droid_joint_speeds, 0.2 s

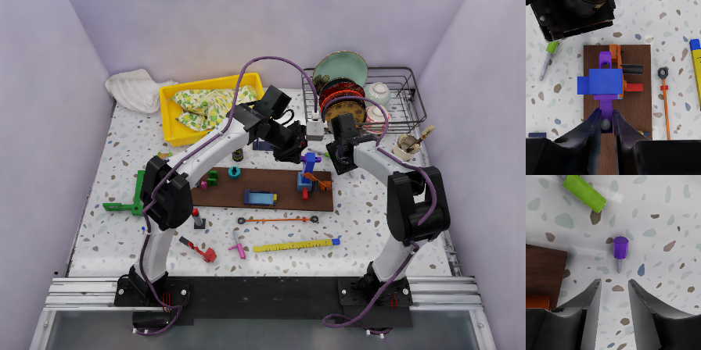R joints 13 101 65 -28 16 -11, 378 -269 55, 46 -17 -87, 26 -91 32, 28. L joints -41 122 114 -47 36 39, 338 -99 176, -3 -76 -65, -100 4 0, 12. Camera -159 8 966, 49 -1 -87, 0 -100 1

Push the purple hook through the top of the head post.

[0.00, 0.00, 0.00, 0.00, 0.00, 0.00, 0.67, 0.00, 0.00, 0.00, 0.00, 0.00, 0.00, 1.00]
